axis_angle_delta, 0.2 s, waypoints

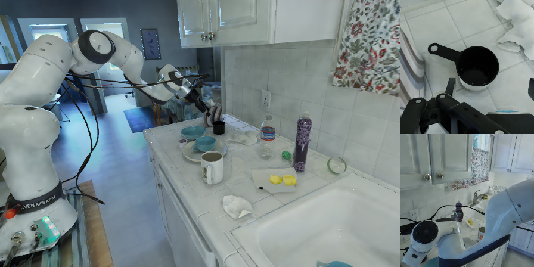R 783 253 129, 57 -33 -76, -50 -87 0, 88. Camera 157 -689 489, 47 79 -39, 84 -53 -7

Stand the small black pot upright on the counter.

position: 0.4 0.2 0.0; rotation: -0.03 -0.93 0.36 0.3
